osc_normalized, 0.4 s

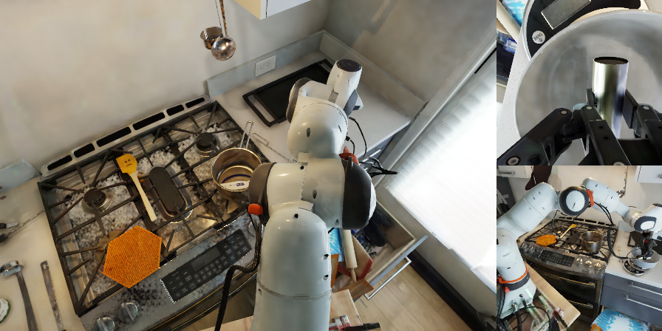R 672 -396 90, 5 -5 -100, 74 67 0, 30. Camera 99 36 903, 53 -12 -84, -22 -97 0

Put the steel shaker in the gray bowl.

[0.000, 0.001, -0.075, 0.000, 0.001, -0.005, 1.00]
